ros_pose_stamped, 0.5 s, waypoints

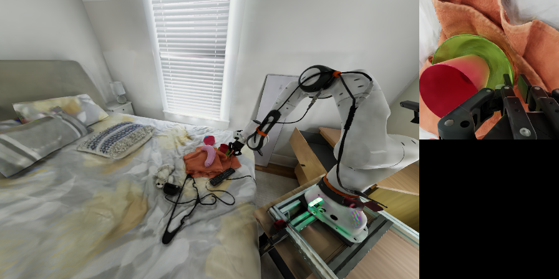R 556 167 38, 25 32 -91, -92 -22 -33, 18. Camera -56 649 693, 75 -36 -56, -41 -91 3
pose: {position: {x: 0.5564, y: 0.1670, z: 0.0382}, orientation: {x: -0.780, y: 0.591, z: -0.003, w: 0.208}}
gripper: {position: 0.0177}

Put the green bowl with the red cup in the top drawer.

pose: {position: {x: 0.5590, y: 0.1692, z: 0.0341}, orientation: {x: -0.777, y: 0.594, z: -0.001, w: 0.209}}
gripper: {position: 0.0185}
